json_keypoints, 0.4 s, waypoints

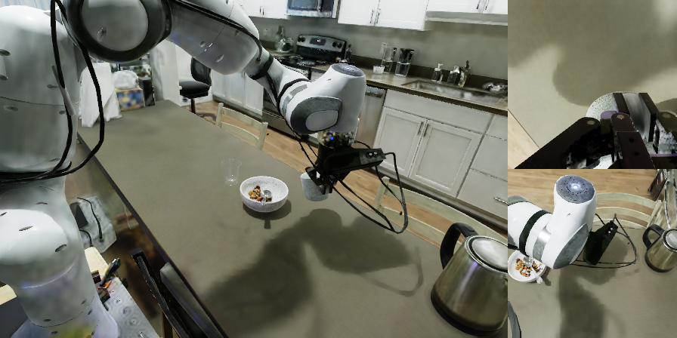R 631 -157 168, 18 10 -98, -85 51 -10, 15. Camera -13 -503 617, 62 61 -49, 71 -70 3
{"arm": {"points": [609.6, -168.7, 285.2, 646.0, -166.3, 169.5, 615.8, -148.2, 165.8]}}

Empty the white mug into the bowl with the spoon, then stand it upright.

{"arm": {"points": [583.9, -59.5, 329.6, 607.0, -83.9, 214.0, 587.9, -79.1, 210.9]}}
